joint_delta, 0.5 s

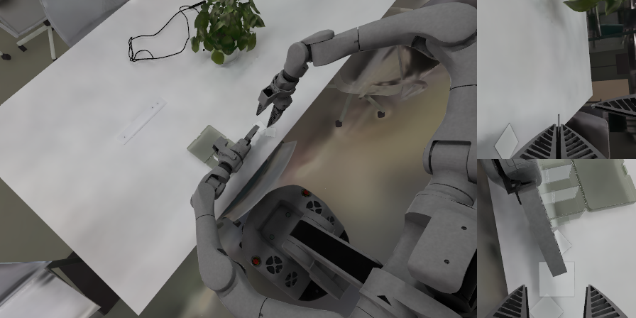R joints 75 -56 -144 -103 58 -30 42, 511 -225 165, 9 30 -95, 97 -25 1, 60. L joints -7 26 87 -60 -127 39 -21, 521 -188 118, 10 -95 -29, -8 -30 95, 1. Camera 308 199 1093, 18 -23 -96, -78 -63 0

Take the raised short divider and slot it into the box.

R459543535518644352399501 L428581517359599484580499
